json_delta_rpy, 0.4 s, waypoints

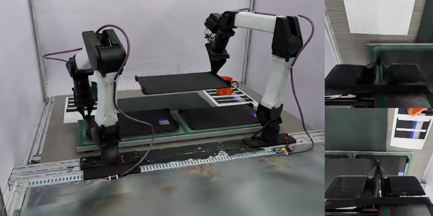R 298 -187 219, 52 4 -86, 2 -100 -3, 10. L 280 378 69, 51 -3 -86, 0 -100 3, 10. Camera -914 343 565, 90 -22 -38, -24 -97 0

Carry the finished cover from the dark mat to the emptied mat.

{"right": {"position": {"x": 0.1, "y": 0.1, "z": 0.0}, "grip": 0.00}, "left": {"position": {"x": 0.6, "y": -0.8, "z": -10.6}, "rotation": {"roll": -0.3, "pitch": -0.2, "yaw": 0.1}, "grip": 0.00}}
